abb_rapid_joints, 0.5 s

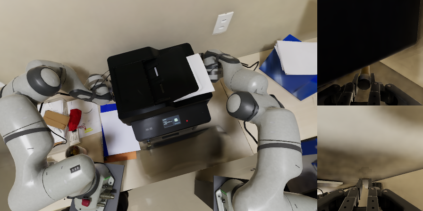R joints -1 83 22 -59 70 144 -64, 761 -48 92, 33 80 -50, 18 -58 -80, 15. L joints 33 65 -24 -103 -94 140 -89, 632 279 90, 53 -71 -46, -6 51 -86, 25. Camera 75 -13 1127, 35 9 -93, 11 -99 -5
T_ROB_R: MoveAbsJ [-1.5,83.4,22.3,-59.4,69.5,143.7,-63.7], vmax, fine, tool0;
T_ROB_R: g_MoveTo 15.2;
T_ROB_L: MoveAbsJ [32.9,64.7,-23.6,-103.4,-93.9,139.8,-88.6], vmax, fine, tool0;
T_ROB_L: g_MoveTo 25.2;

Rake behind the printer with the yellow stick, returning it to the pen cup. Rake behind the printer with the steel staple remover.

T_ROB_R: MoveAbsJ [-5.7,75.0,20.0,-69.8,68.9,147.6,-69.1], vmax, fine, tool0;
T_ROB_R: g_MoveTo 0.1;
T_ROB_L: MoveAbsJ [34.7,57.4,-20.9,-110.2,-93.6,142.9,-86.6], vmax, fine, tool0;
T_ROB_L: g_MoveTo 0.4;
